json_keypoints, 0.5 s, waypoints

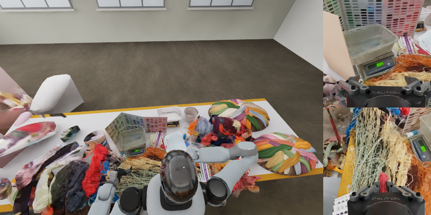R 265 25 174, 6 65 -76, 100 2 10, 14. L 297 328 199, 78 -22 -59, -29 -96 -1, 101. Camera -124 72 1340, 67 -5 -74, -6 -100 0
{"right": {"points": [257.5, -52.6, 264.8, 247.8, 24.7, 172.0, 281.6, 25.3, 175.2]}, "left": {"points": [203.7, 354.9, 269.1, 279.7, 270.1, 197.7, 314.4, 386.0, 199.5]}}

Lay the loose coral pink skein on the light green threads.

{"right": {"points": [258.7, 15.7, 224.6, 246.5, 93.1, 132.6, 275.4, 93.7, 133.8]}}
